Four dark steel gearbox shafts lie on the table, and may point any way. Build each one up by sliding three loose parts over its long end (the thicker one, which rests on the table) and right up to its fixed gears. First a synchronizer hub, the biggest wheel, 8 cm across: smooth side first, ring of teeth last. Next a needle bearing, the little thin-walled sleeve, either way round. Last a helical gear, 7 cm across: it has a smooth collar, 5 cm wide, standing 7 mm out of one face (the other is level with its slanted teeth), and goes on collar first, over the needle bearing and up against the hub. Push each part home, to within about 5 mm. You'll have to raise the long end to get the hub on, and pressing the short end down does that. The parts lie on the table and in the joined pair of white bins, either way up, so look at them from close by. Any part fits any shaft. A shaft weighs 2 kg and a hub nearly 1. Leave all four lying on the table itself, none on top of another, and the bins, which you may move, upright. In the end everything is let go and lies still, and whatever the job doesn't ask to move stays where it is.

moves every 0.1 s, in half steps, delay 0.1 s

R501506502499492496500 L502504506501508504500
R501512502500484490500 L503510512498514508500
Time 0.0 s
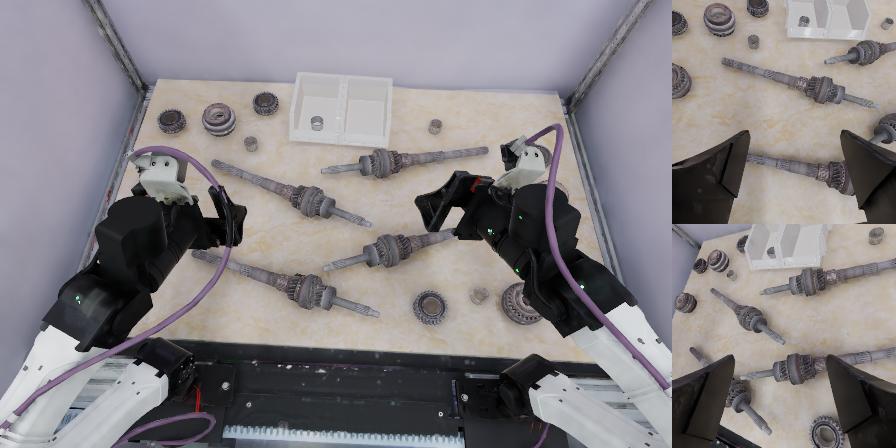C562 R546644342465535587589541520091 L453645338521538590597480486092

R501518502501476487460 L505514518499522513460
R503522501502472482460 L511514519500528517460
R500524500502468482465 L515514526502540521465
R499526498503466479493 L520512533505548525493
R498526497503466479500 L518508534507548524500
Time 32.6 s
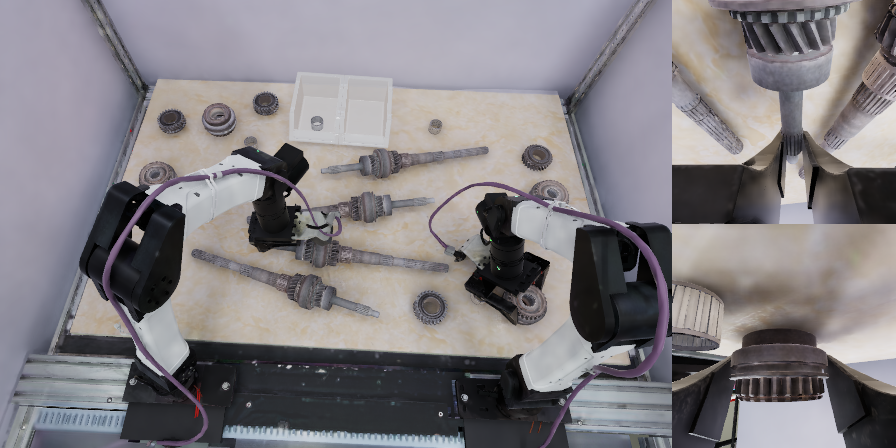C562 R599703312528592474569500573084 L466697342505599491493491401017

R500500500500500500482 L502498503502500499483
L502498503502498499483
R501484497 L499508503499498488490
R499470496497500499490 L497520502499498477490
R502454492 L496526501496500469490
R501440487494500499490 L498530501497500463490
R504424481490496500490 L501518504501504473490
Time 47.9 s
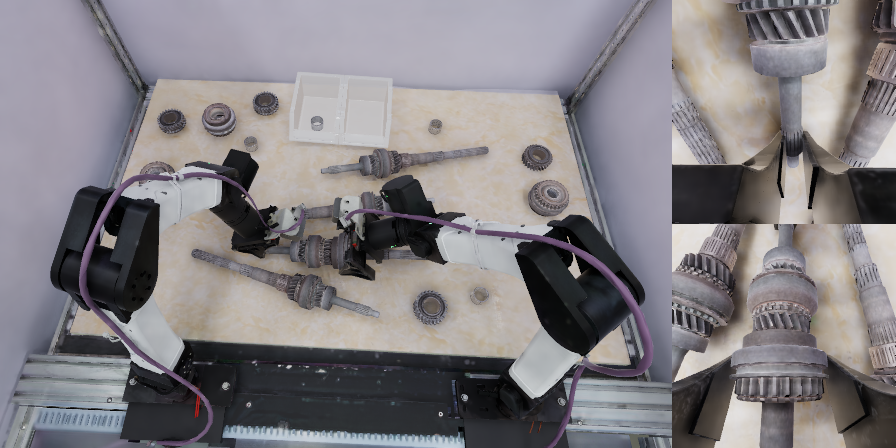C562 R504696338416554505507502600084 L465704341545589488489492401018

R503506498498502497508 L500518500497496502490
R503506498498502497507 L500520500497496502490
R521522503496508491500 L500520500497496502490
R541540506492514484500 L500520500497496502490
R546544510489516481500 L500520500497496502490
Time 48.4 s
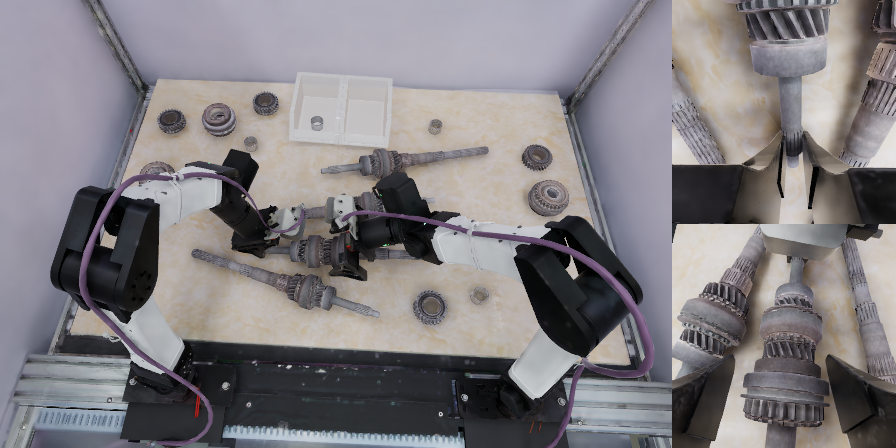C562 R499691337412547500499499600090 L465704341545589488489492401018

R543544507489516481500 L500520500497496502490
R543530502488516479500 L500514500498496504490
R534510496487514477500 L500510500
R534486486480518475500 L500504500499498506490
R534458486476524472500 L500500500
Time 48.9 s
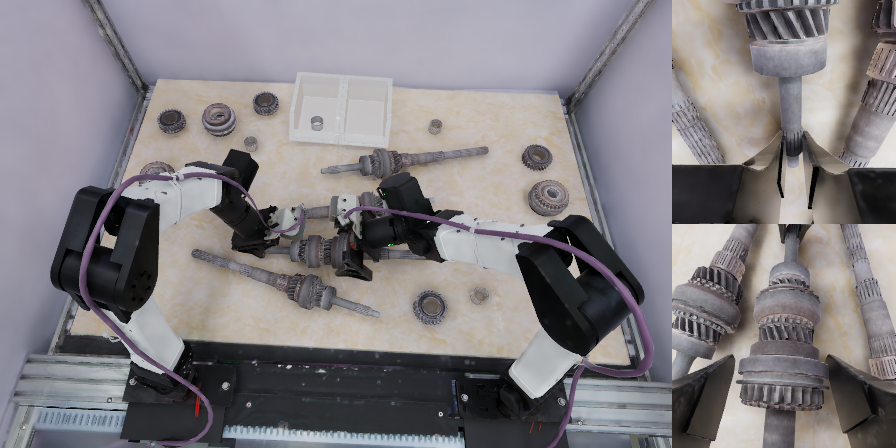C562 R503694338415553502504503600091 L465704341545589488489492401018

R547446480470530467500 L501496502500500507490
R560448474465534463500 L503492501501500512490
R569460470464534461500 L504488499501500516490
R577470467463536460500 L506484501502500518490
R584474470466536460500 L504488499502500513490
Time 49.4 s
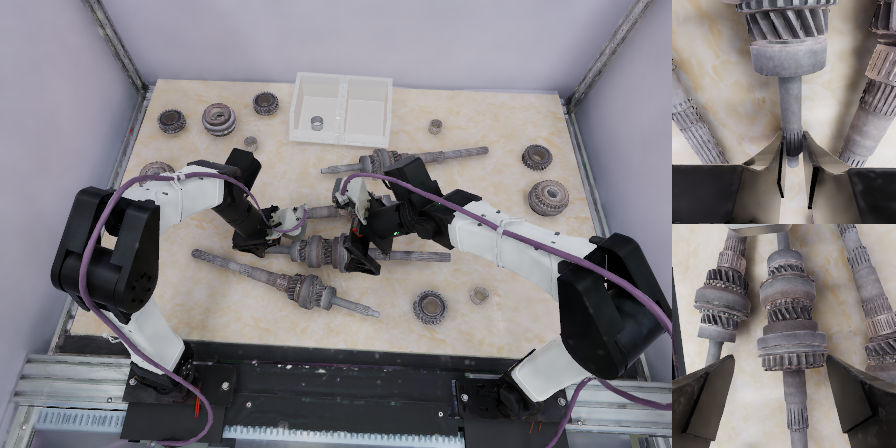C562 R509684335425566505521516596091 L465703341542590488489492401017

R587468472467538462500 L504494499501500509490
R592466476470538463500 L503496501500500507490
R592466476470538463500 L503496501
R594472475471536461462 L503496501
R595476472469536461462 L503496501
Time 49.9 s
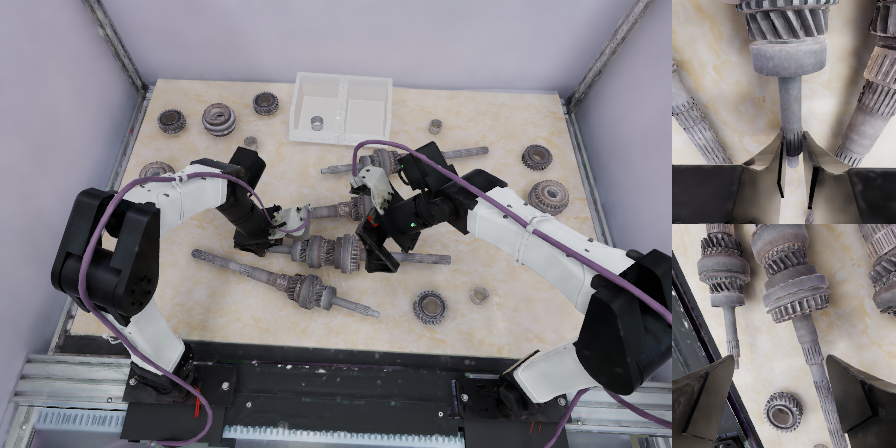C562 R522678332439579505543527586086 L466702341539591489489492401018

R598482470469536461472 L503496501
R598482470470536460500 L503496501
R598488470471536461500 L503498501
R598490470471536461500 L503496501
R598496470471536461500 L503496501
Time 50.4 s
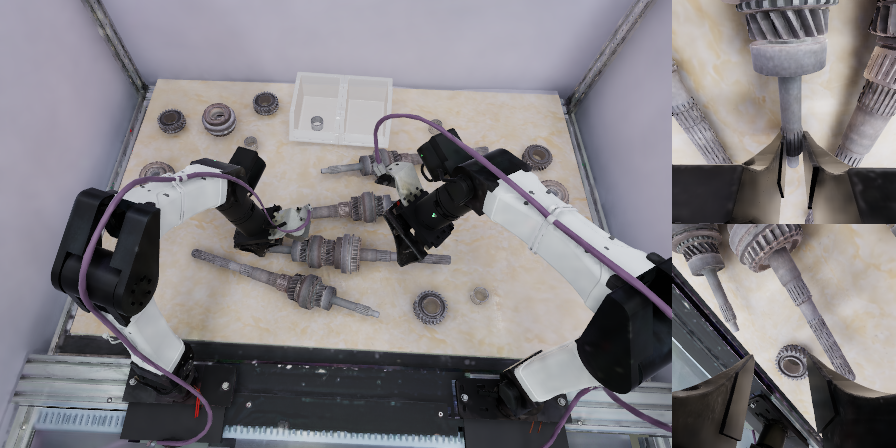C562 R537675329456590502565531569053 L466702341539591489489492401018

R599498472471536461500 L503496501
R596506471470534460500 L503496501
R595512472469534461500 L503496501
R593520473468534459500 L503496501
R591526474466534460500 L503496501
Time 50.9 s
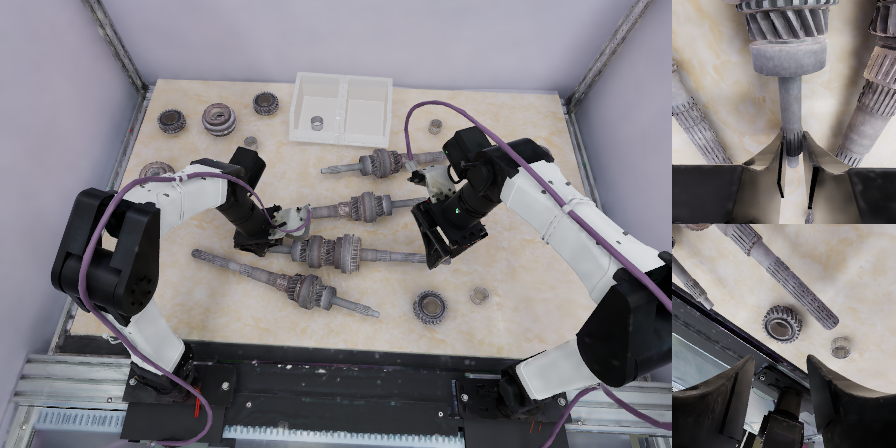C562 R552676326471596496583527548053 L466702341539591489489492401018

R590532473466534460500 L503496501
R586536471466534460500 L503496501
R584542467465534459500 L503496501
R583548463462534458500 L503496501
R579554463464532461500 L503496501
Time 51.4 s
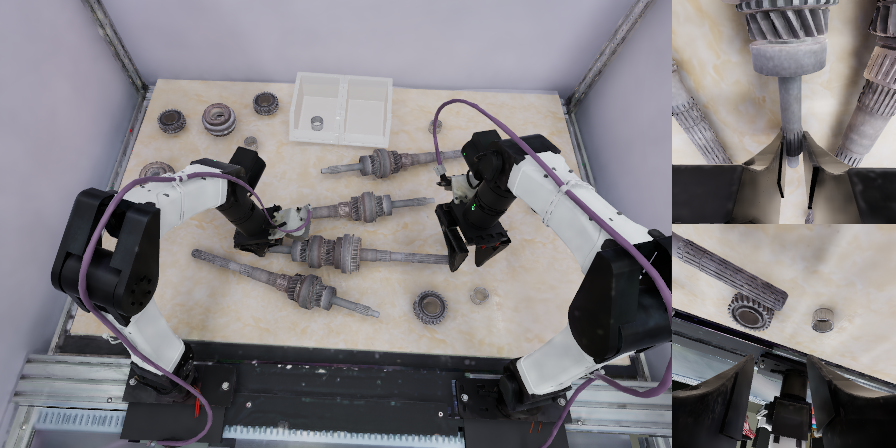C562 R564681325485598486595518524053 L466702341539591489489492401018

R571554469466528465500 L503496501
R558544475474522472500 L503496501
R544538475479514476500 L503496501
R534534472479508480500 L503496501
R528530469482504483500 L503496501
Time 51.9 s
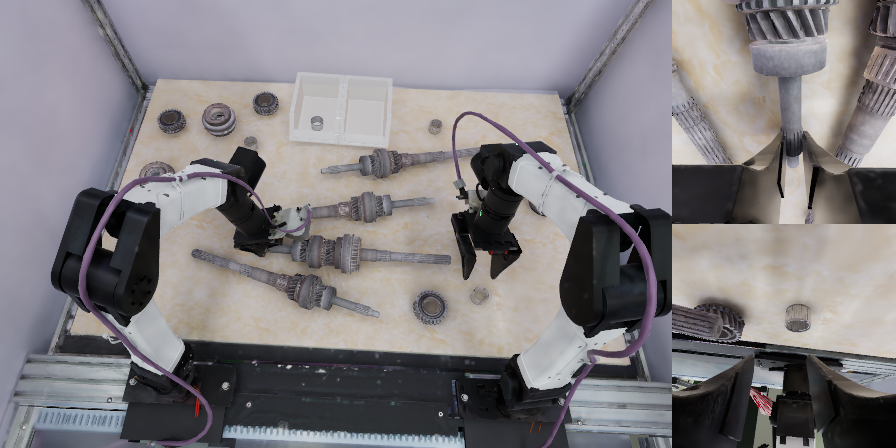C562 R573690323494596474599508506053 L466702341539591489489492401018

R525528469481504486500 L503496501
R526524470483502485500 L503496501
R524522472484502487500 L503498501
R524520472484500487500 L503496501
R523520470482500488500 L503496501
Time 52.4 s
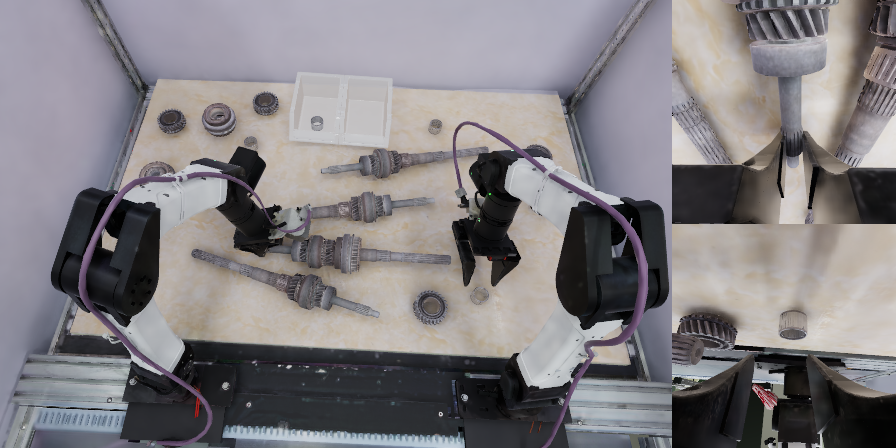C562 R574694321495595469600506503053 L466702341539591489489492401018

R523516473484500487500 L503496501
R522510475485500488500 L503496501
R520506477488498489500 L503496501
R520502477488498489500 L503496501
R520502477488498489500 L503496501
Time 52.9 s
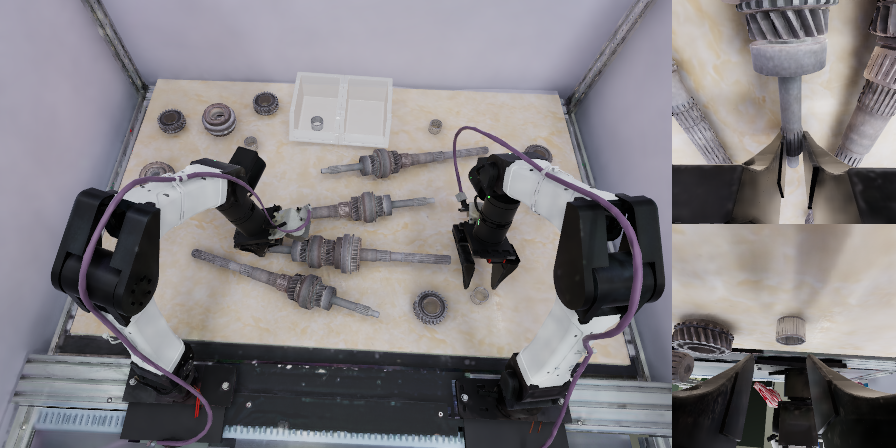C562 R575696321496594467600505501053 L466702341539591489489492401018

R519502475488498489500 L503498501
R518500476489498491500 L503496501
R513498479490498492500 L503496501
R507494486492498496500 L503496501
R502494489493500497500 L503496501
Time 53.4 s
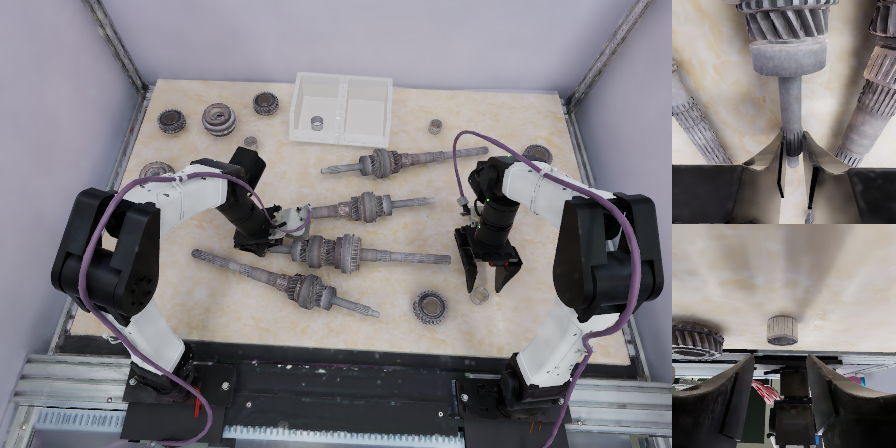C562 R577697319500593464600500502053 L466702341539591489489492401018

R500496493 L503496501
R498496497 L503496501
L503496501
L503498501
L503496501
